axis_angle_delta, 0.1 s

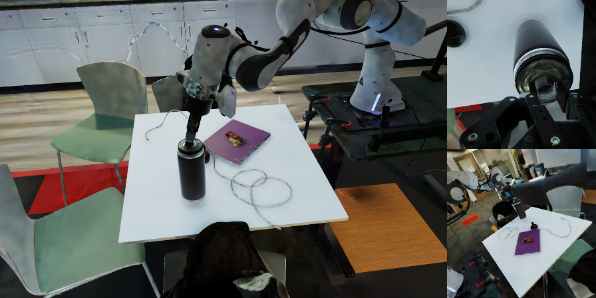R 779 306 264, 23 -6 -97, 23 97 0, 29. Camera 813 1122 860, -13 -78 -61, -99 17 0

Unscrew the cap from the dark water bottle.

position: -2.7 -1.1 -0.1; rotation: -0.36 0.31 -0.88 0.3; gripper: 0.0
